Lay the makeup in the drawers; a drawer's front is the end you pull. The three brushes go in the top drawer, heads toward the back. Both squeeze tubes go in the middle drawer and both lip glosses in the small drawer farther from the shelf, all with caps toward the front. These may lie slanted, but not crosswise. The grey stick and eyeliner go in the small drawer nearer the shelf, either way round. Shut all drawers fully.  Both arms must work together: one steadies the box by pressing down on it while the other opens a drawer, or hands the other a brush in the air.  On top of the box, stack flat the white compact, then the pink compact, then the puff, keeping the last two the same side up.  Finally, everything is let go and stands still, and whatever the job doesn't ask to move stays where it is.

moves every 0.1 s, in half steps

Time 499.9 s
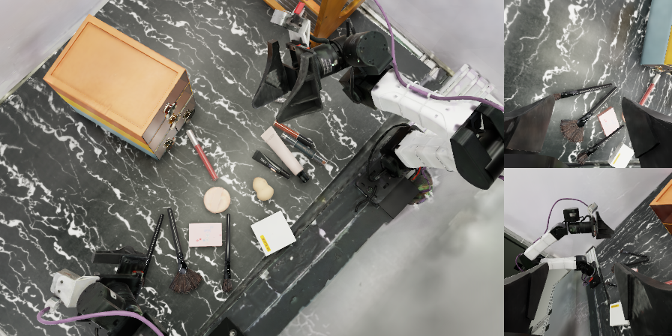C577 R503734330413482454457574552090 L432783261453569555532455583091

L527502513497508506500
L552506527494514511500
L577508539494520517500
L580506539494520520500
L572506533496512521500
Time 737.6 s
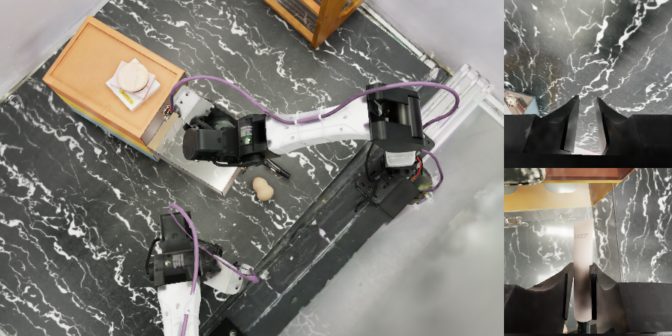C577 R476790340456567560561474575022 L465796271511598514470517406022

R479504496504500510500
R479502496506498509500
R482502496504498507500
R482502496504498507500
R482502496504498507500
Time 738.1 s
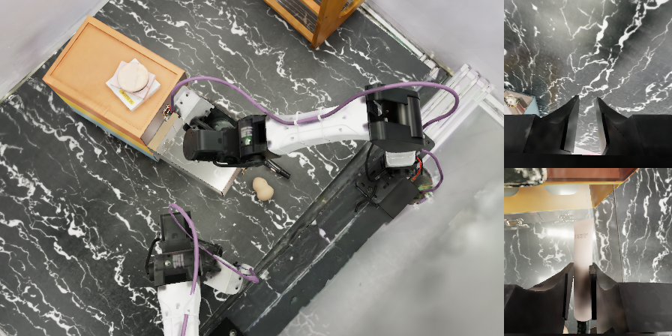C577 R476791340455566560561475575021 L465796271511598514470517406022

R483500494504500507500
R487500496
R493498499
R499496501
R500496503
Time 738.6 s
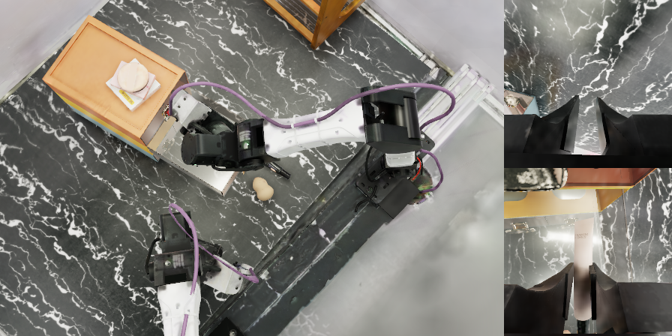C577 R474791339453564560562475575021 L465796271511598514470517406022

R500496503
R500496503
R501496501
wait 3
R500498500500500500517
R500498500500500500517
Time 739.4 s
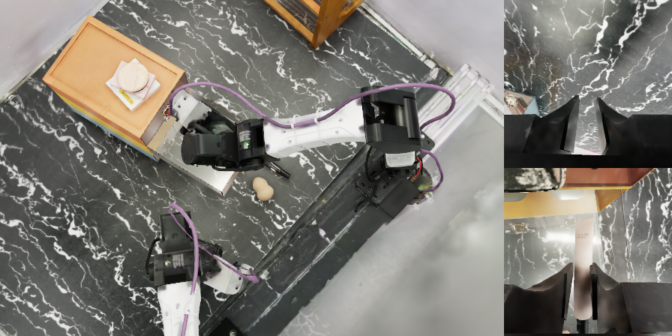C577 R474791340453564561562475574030 L465796271511598514470517406022

R500498500500500500514
hold
R504474496
R507450493
R510426487
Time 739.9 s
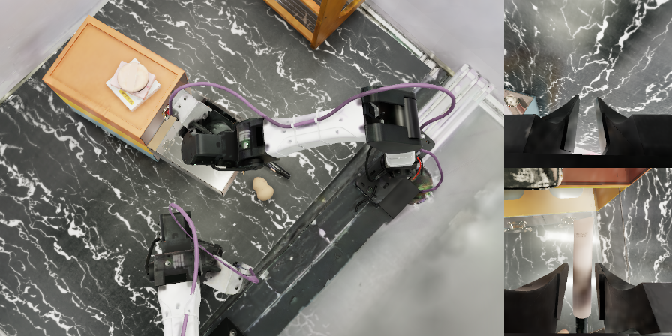C577 R474790340454564561561473574037 L465796271511598514470517406022

R510402485
R516392479
R524394479496500501500
R544402471494500497500
R560406464493500493500
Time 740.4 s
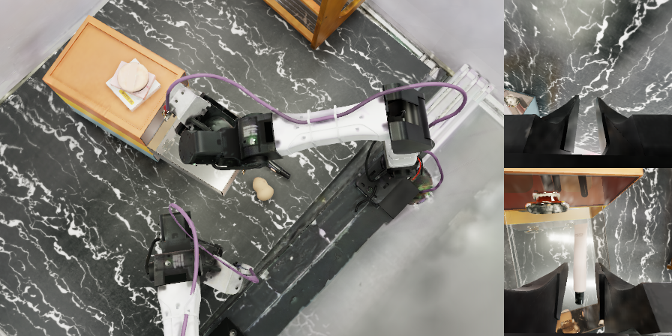C577 R475773336452563560561475575037 L465796271511598514470517406022

R583426456490500493500
R595442452487498496500
R604460455486498497500
R584478468489500497500
R582514470487498496500
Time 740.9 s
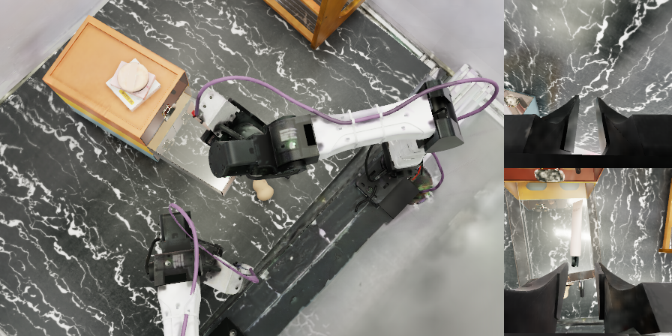C577 R488761328449565556560480578037 L465796271511598514470517406022

R578546468487498496500
R587566463486496497500
R563544464486496503500
R546544467483498511500
R534554469481500515500
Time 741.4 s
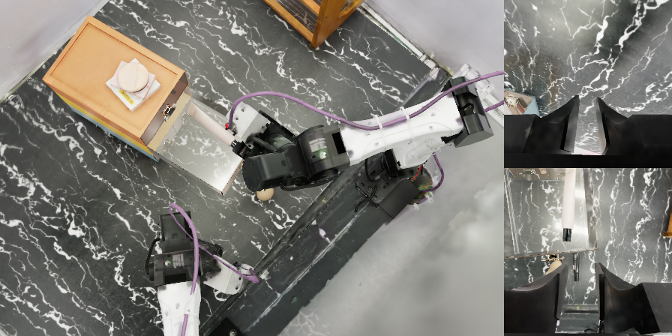C577 R502770324449568553558482579037 L465796271511598514470517406022

R541578468481498513500
R531562469483498511500
R520560472481498515500
R512566475483498517500
R519586476483498517500
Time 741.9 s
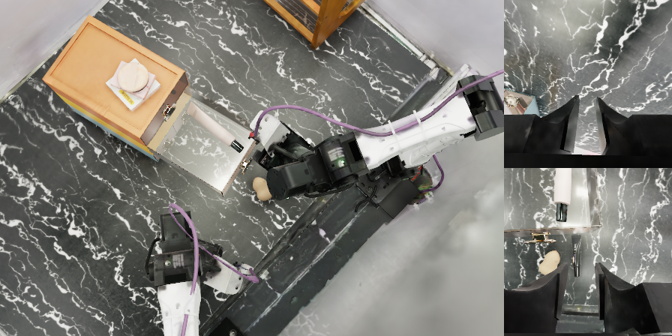C577 R510784322445567550558487581037 L465796271511598514470517406022

R513568476486498514500
R503558477484498515500
R495546477486498517500
R497550483487498515500
R500546483489498511500
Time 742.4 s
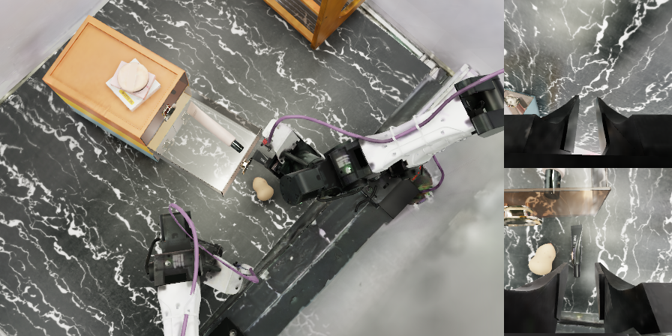C577 R514796321442566547557493582037 L465796271511598514470517406022

R496536484490498510500
R492520483490500510500
R492518486490500507500
R496520487493500504500
R499526490494498503500
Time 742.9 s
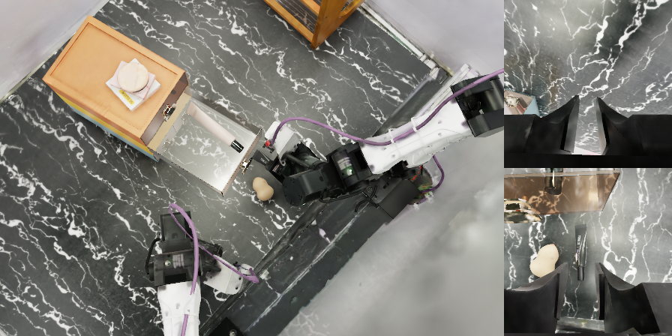C577 R513799320439565545558497582037 L465796271511598514470517406022

R501530493
R500532492
R500530492
R500524492
R501520493
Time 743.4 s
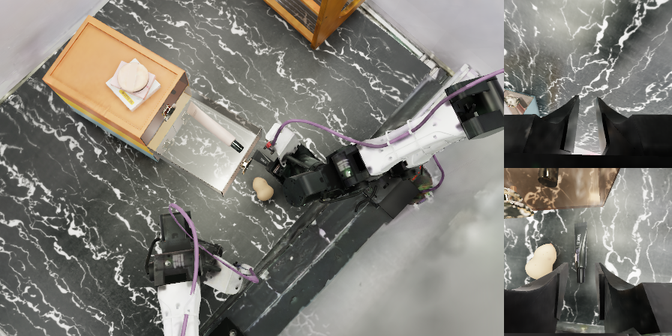C577 R513803320438564545558498582037 L465796271511598514470517406022

R500514492
R501514493
R504514493
R504514493
R506514494
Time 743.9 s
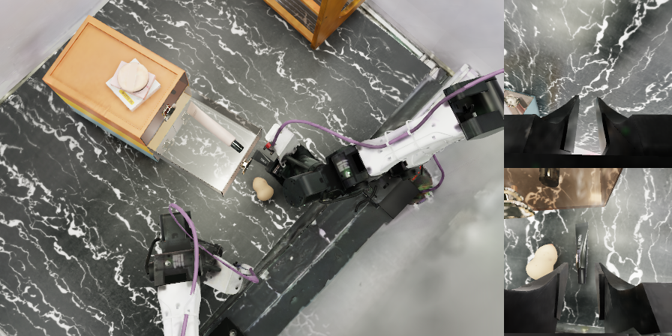C577 R513803320438564545558498582037 L465796271511598514470517406022

R503510494
R503506494
R500502494
R500500494
hold
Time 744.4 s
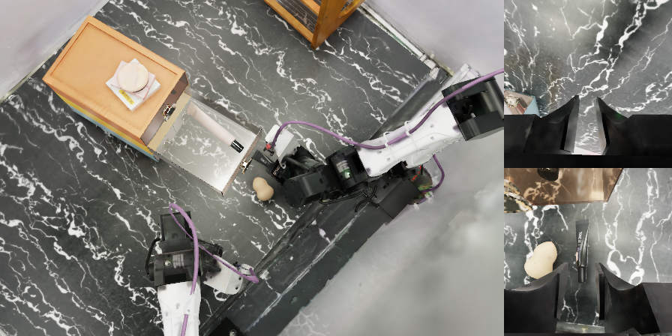C577 R513804319438565544557499582037 L465796271511598514470517406022

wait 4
R500504500
R500510500
R500514500
R500518500
R499520499
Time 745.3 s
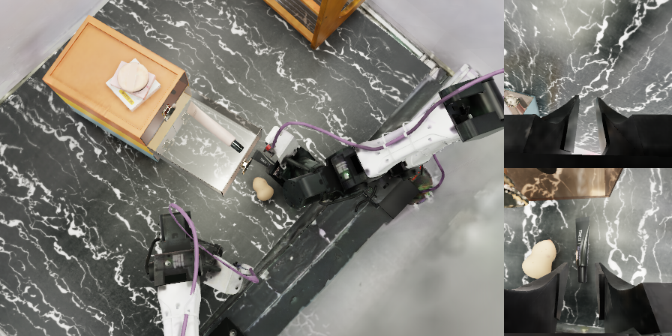C577 R513806319439566544557499582037 L465796271511598514470517406022

R497516500
R497516500
R497516500
R497514500
R497516500
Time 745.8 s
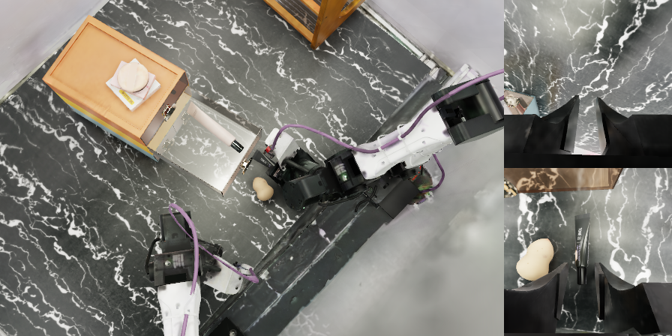C577 R514809319439566543557498582037 L465796271511598514470517406022

R497518500
R496516501
R496516501
R494516500
R494514500
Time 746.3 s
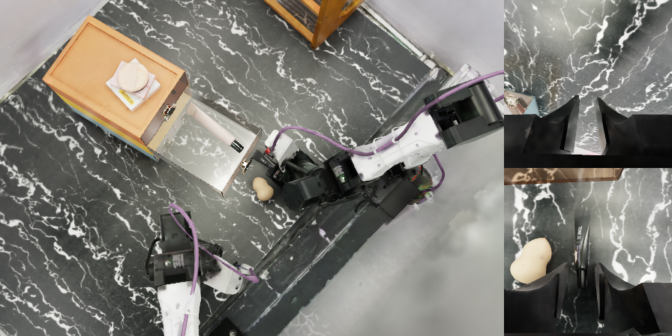C577 R513813319439566543557499582037 L465796271511598514470517406022

R497516500
R497516500
R499516501
R503516503
R500500500500500500500
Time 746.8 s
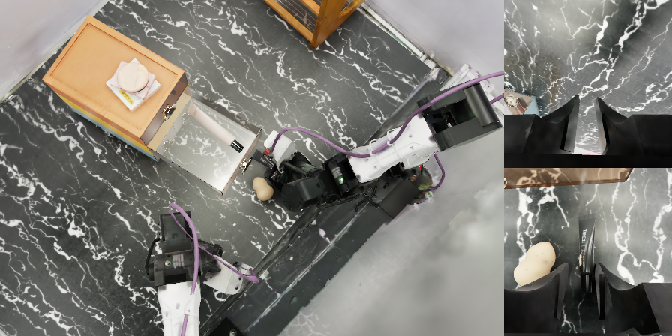C577 R512813318437564543557501582037 L465796271511598514470517406022

R500500500
hold
hold
R500500500500500500470
R501500501500500500470
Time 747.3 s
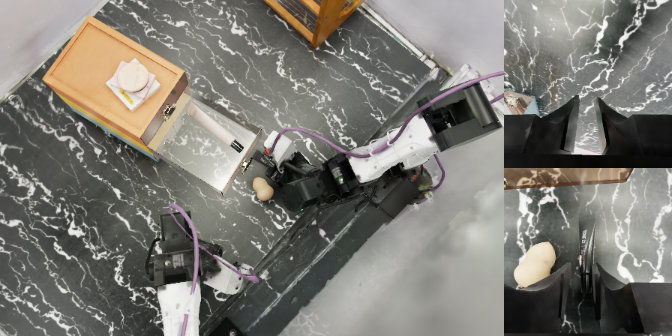C577 R512813318436564543557501582023 L465796271511598514470517406022

R501500501500500500479
R501500501500500500492
R501500501500500500492
R501500501500500500492
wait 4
R501478501
R501454501501500496490
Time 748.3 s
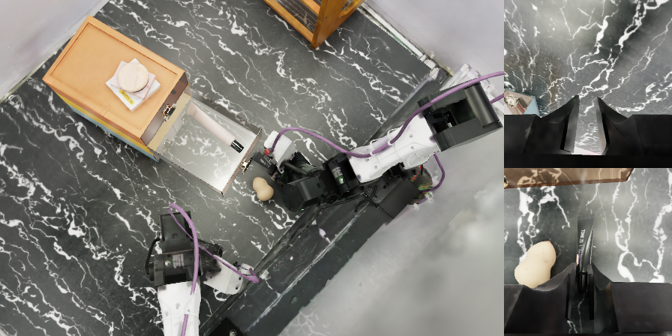C577 R512813318437565543557501582017 L465796271511598514470517406022

R501430501
R494412500
R511414489506500500490
R536424482508500500490
R544418476517496512490
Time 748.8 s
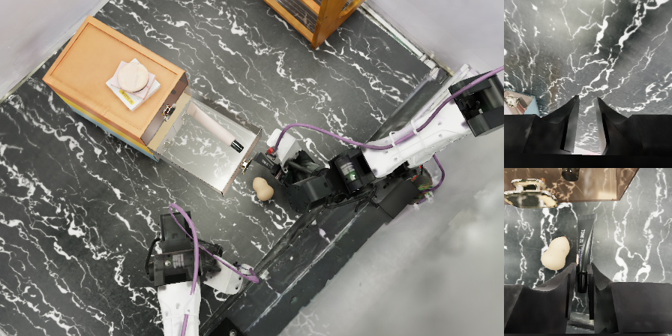C577 R514800314435565539553503585017 L465796271511598514470517406022

R538402482524498527490
R509370497525502531490
R483346511525506531490
R437348528520512523490
R411368534517510512490
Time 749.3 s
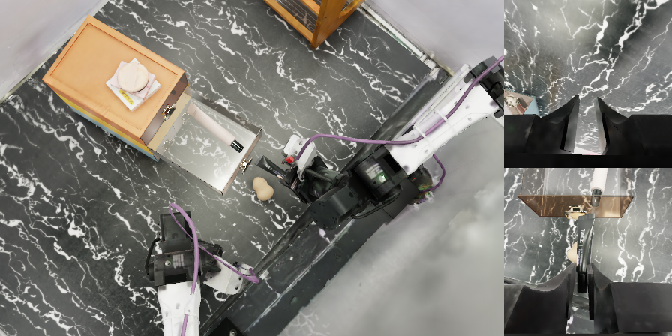C577 R513778309424552540549506587017 L465796271511598514470517406022

R402412543516508499490
R398444538513504490490
R401462521504494490490
R422468506500492494490
R419470509497492497490
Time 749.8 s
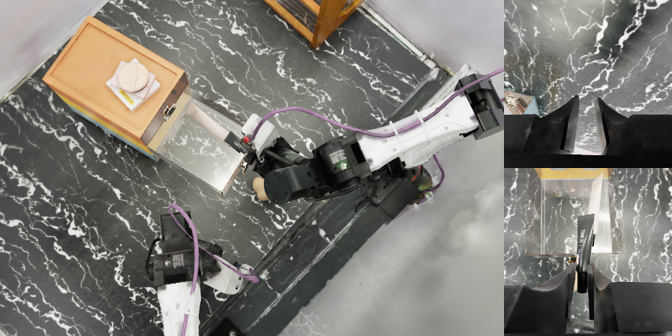C577 R497771318431555547555498584017 L465796271511598514470517406022

R414472512496492496490
R398472519494494494490
R415474516494494497490
R418482516494492497490
R418486519493492496490
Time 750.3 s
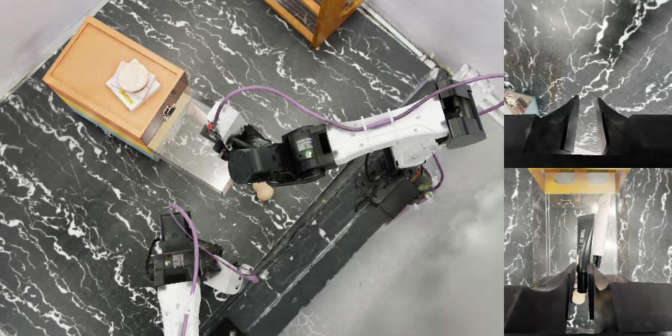C577 R485771321434562543553498584017 L465796271511598514470517406022

R406486524493494496490
R412504527494494494490
R430522523496494493490
R455536511497492497490
R465538504500494503490
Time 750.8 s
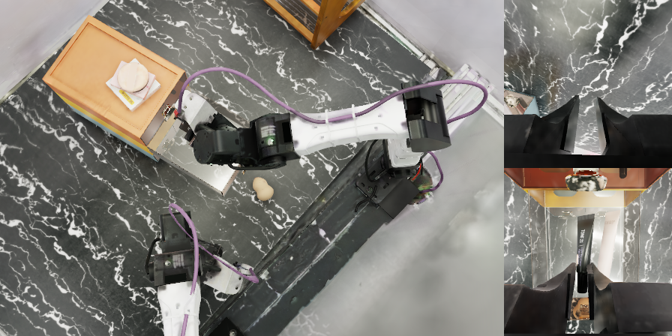C577 R474776326439568540553498585017 L465796271511598514470517406022

R470540501500496508490
R476548501503496509490
R477540503501498507490
R476534504503498509490
R475526503501498510490
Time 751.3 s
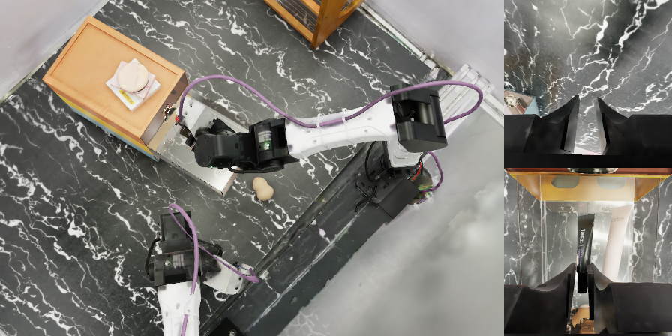C577 R473785326438568539552498586017 L465796271511598514470517406022

R476524504503498509490
R479522504501500507490
R479516504501500507490
R480516505503500506490
R482516504503500506490
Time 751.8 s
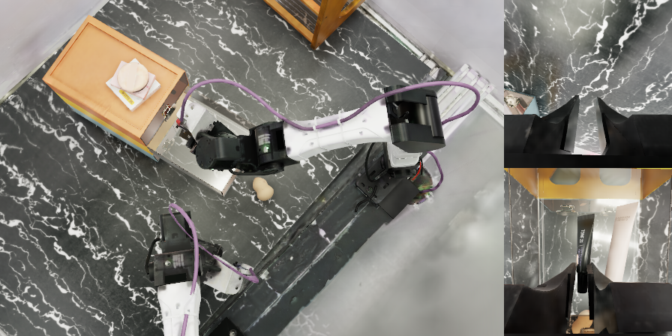C577 R473789326437568539552499586017 L465796271511598514470517406022

R482518504503500506490
R483520505
R484514504
R483508505
R483502505
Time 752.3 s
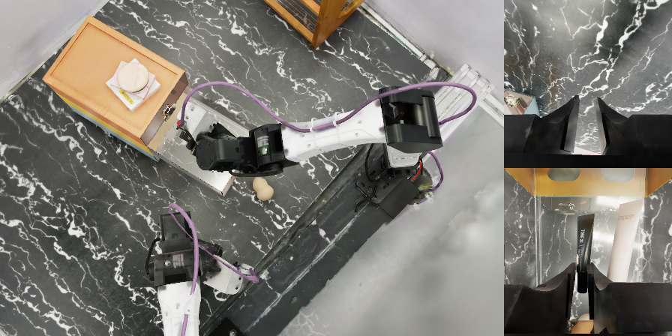C577 R472791326437567539552499586017 L465796271511598514470517406022

R484500504
R486502505
R486502505
R489502506
R491500506
